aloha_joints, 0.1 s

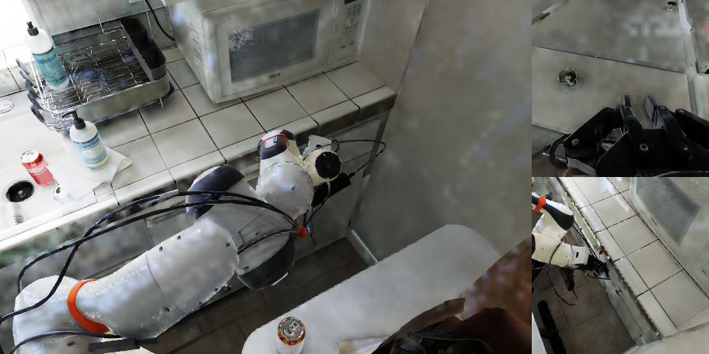R joints -36 69 34 -82 13 167 -99, 797 -76 52, 50 37 -78, -78 58 -23, 30. Camera -29 -345 1077, 57 27 -78, 43 -90 0
[-0.622, 1.211, 0.595, -1.438, 0.228, 2.922, -1.725, 0.34]

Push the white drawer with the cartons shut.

[-0.578, 1.221, 0.567, -1.408, 0.204, 2.914, -1.675, 0.35]
